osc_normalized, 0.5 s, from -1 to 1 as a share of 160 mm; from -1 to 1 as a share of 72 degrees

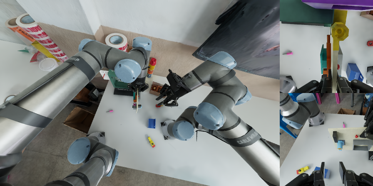R 180 -157 312, -19 59 -78, 97 -1 -24, 33. L 275 -48 243, -27 6 -96, -15 -99 -1, 8. Camera 69 6 762, 37 -13 -92, -15 -99 7

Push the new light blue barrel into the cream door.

[0.000, 0.000, 0.000, 0.000, 0.000, 0.000, 0.24, 0.000, 0.000, -0.020, 0.000, 0.000, 0.000, 1.00]
